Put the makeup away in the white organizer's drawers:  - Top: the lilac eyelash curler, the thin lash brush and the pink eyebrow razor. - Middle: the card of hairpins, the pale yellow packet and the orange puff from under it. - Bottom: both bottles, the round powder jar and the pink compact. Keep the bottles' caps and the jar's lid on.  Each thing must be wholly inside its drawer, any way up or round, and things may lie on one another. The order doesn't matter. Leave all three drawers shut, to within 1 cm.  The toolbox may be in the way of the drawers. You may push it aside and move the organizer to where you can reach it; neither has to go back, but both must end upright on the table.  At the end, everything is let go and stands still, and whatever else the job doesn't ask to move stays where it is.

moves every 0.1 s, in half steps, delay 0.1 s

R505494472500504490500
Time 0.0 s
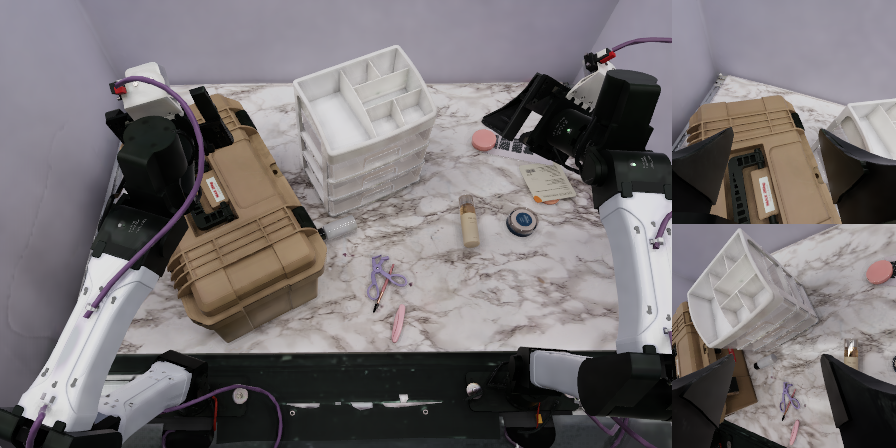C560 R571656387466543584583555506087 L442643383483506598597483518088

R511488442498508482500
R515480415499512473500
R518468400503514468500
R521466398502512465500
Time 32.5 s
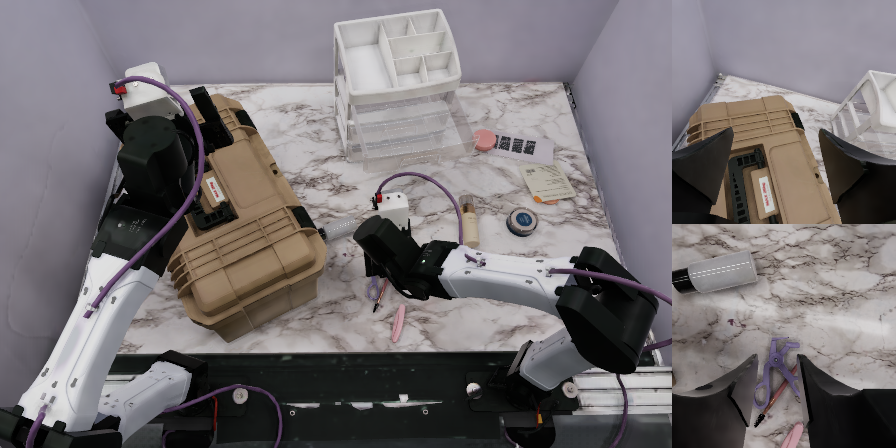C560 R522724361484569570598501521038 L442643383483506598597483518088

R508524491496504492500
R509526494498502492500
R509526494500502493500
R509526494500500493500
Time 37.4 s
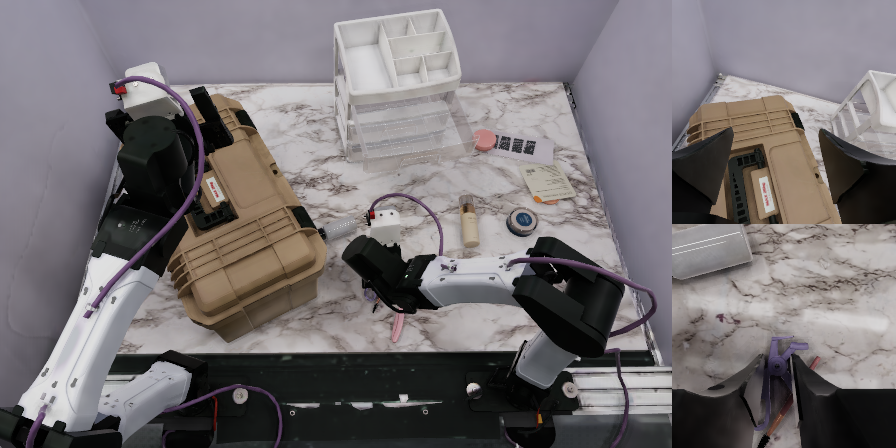C560 R520735360488569572599499516026 L442643383483506598597483518088

R507506493493498495500
R507504493493498495500
R506504492495498497494
R505504493497498498495
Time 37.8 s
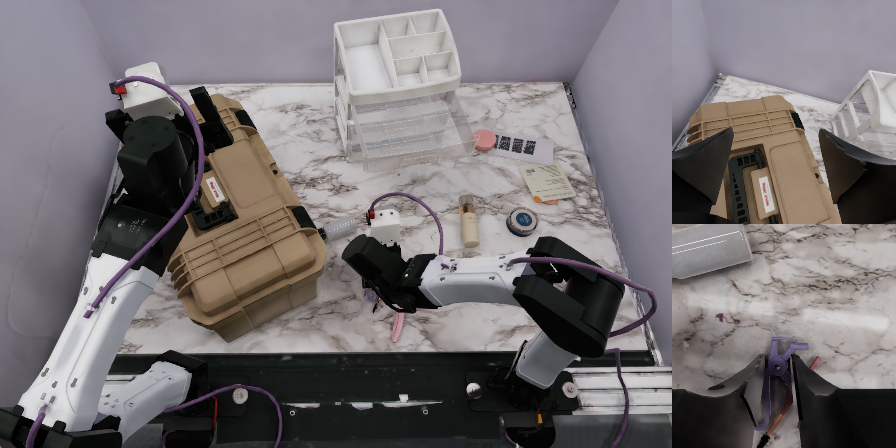C560 R520735360488569571599499517024 L442643383483506598597483518088

R503504495
R503504495
R505504496
R505504496
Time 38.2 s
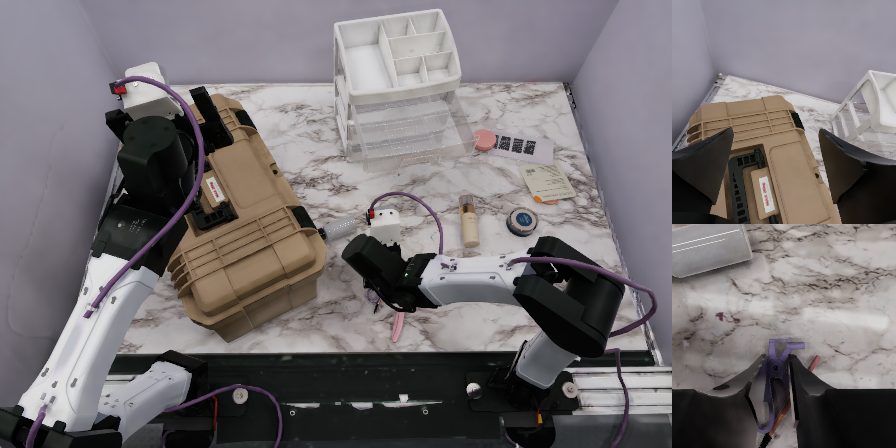C560 R520735359488570571599499517021 L442643383483506598597483518088

R503504495498500499479
R503502495498500499479
R503504495498500499483
R505504496498500499483
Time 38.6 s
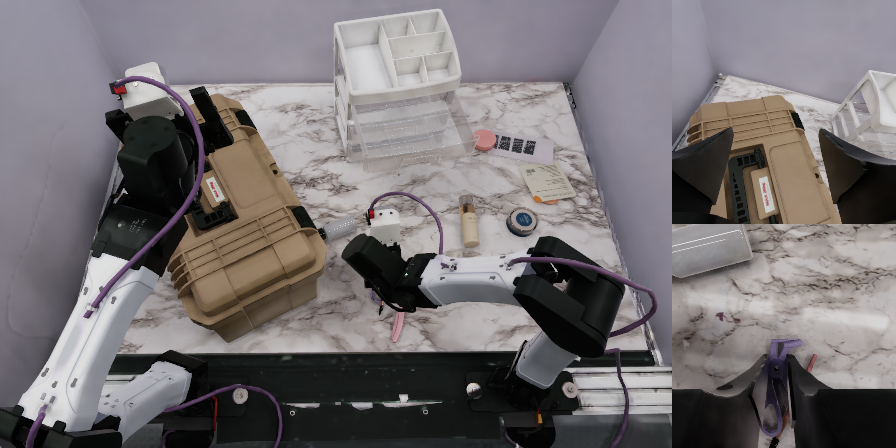C560 R520735359488570571599499517017 L442643383483506598597483518088

R505504496498500499483
R505494496
R503484495
R506462492
R505440489
R500410483
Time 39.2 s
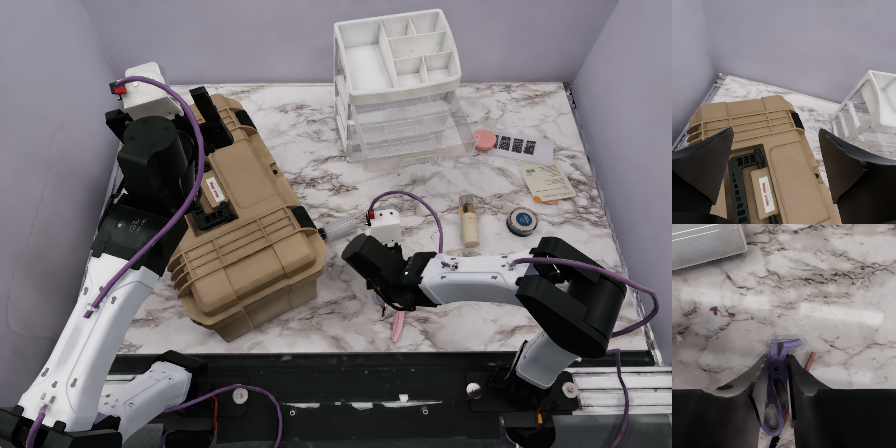C560 R522735358491573568598495517017 L442643383483506598597483518088

R486382485508502510490
R473392496511502515490
R473418503513502516490
R482452509513504513490
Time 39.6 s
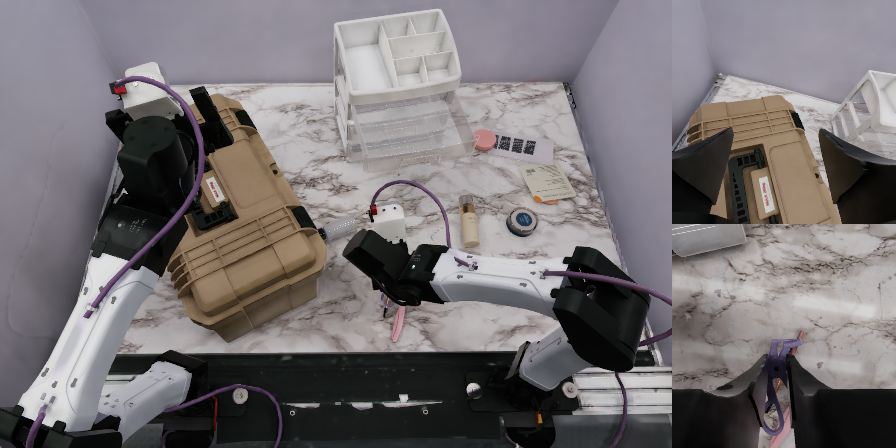C560 R524725354492575566598493519017 L442643383483506598597483518088

R479464512513504513490
R474462516515504517490
R470460518515504517490
R470460518515502517490
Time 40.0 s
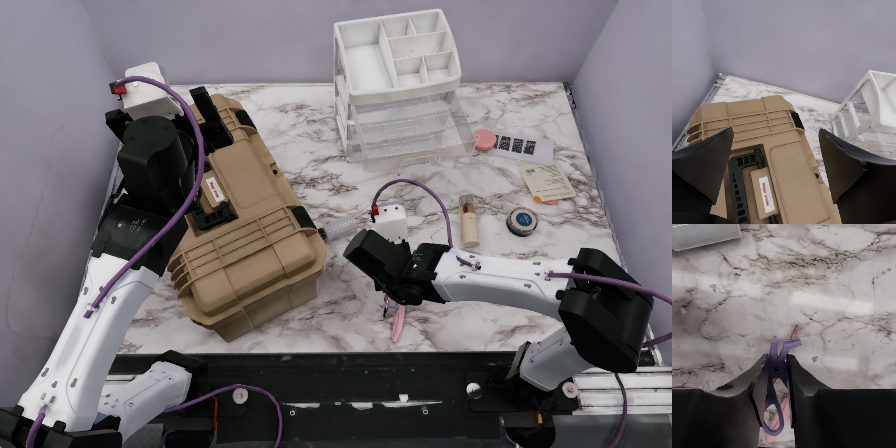C560 R525725353494576565598492518017 L442643383483506598597483518088

R474462521516502516490
R478470519513502513490
R485482514509502508490
R493494507
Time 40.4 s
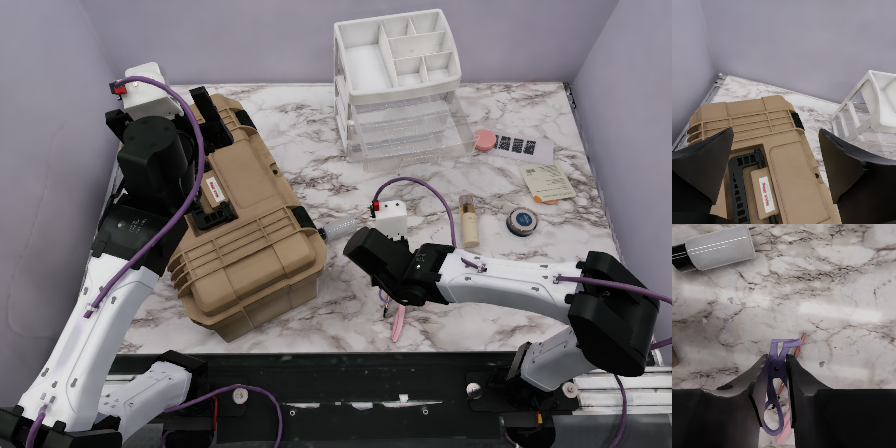C560 R522720355489571570598498517017 L442643383483506598597483518088

hold
R501504498
R502504497
R502504497
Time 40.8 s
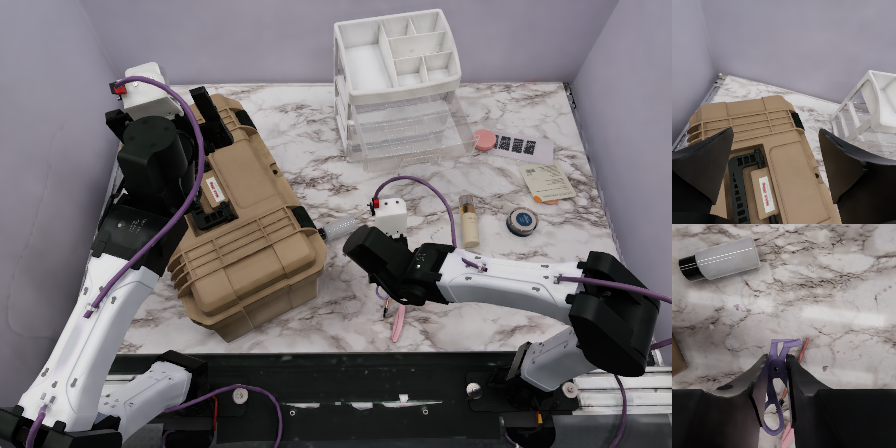C560 R521719355489570570599499517017 L442643383483506598597483518088

R502504497
R502504497
R502504497
R504504498
R504504498
R504504498
R504504498
R503504499
R503504499
R501504498
hold
R507464525
R513424548
R517386570
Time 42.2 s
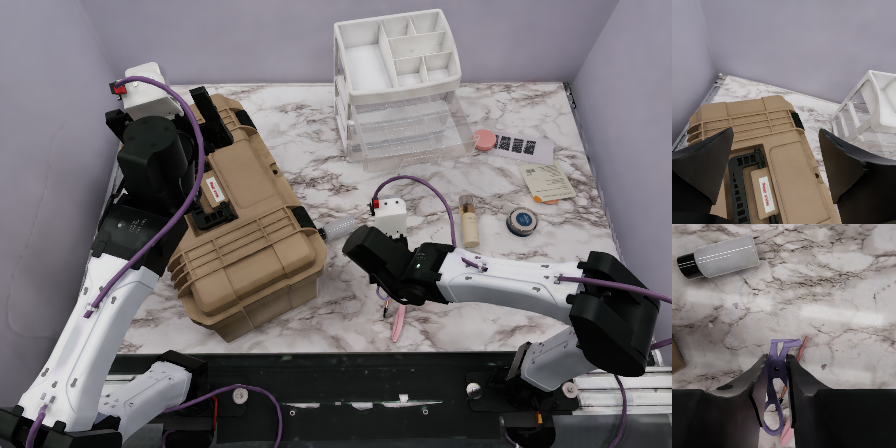C560 R521718356489571570599498517017 L442643383483506598597483518088

R526372576
R533376564496492495490
R536384557494490491490
R537394559494490491490
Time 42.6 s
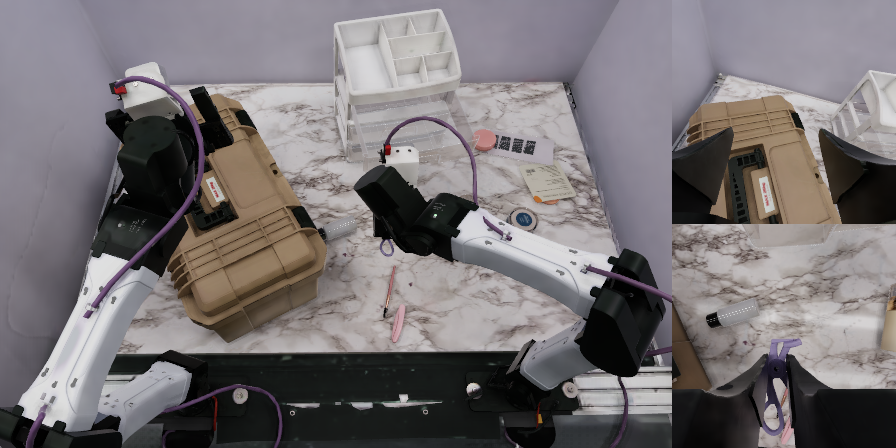C560 R524693372490568573599502512017 L442643383483506598597483518088

R537404567492492490490
R534432581491492489490
R529446595490494490490
R522474595491492492490
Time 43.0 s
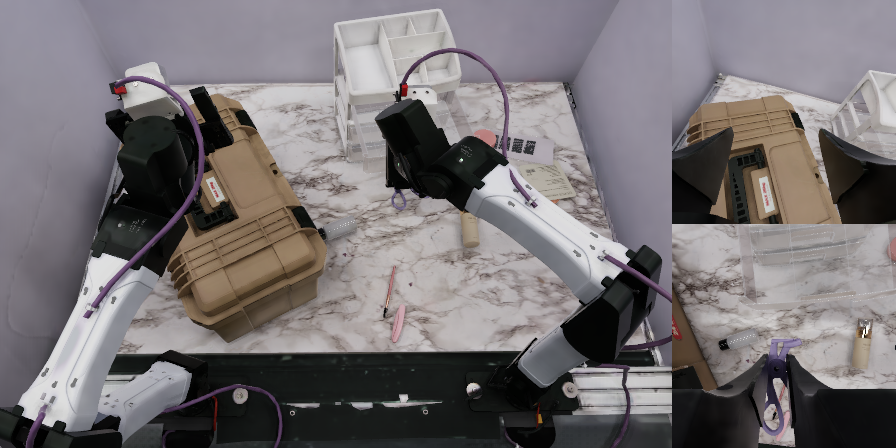C560 R529676386491567574599502510017 L442643383483506598597483518088

R512492588491492492490
R505506581492490494490
R497508554493490495490
R496514558495490497490
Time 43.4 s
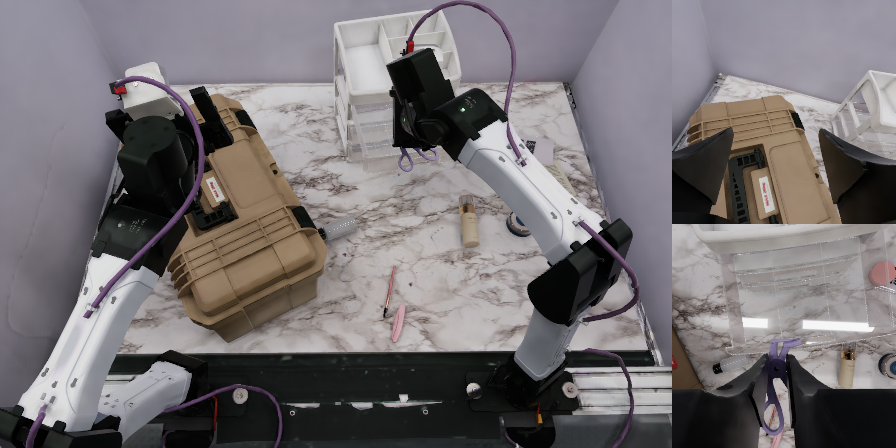C560 R531673399493568573600501509017 L442643383483506598597483518088

R496518565497492498490
R493518585498494499490
R495520567498494499490
R497534564497494498490
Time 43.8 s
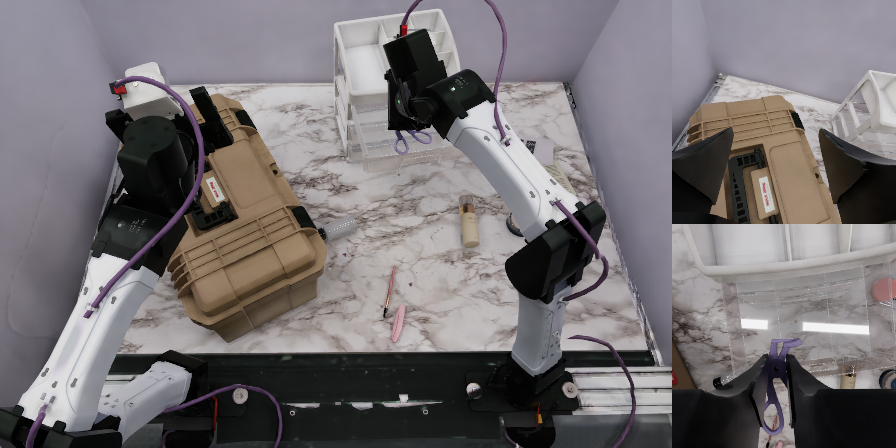C560 R530675410493569572600501509017 L442643383483506598597483518088

R497540561498494496490
R493526553501494498490
R491544538498494499490
R495556521500492500490
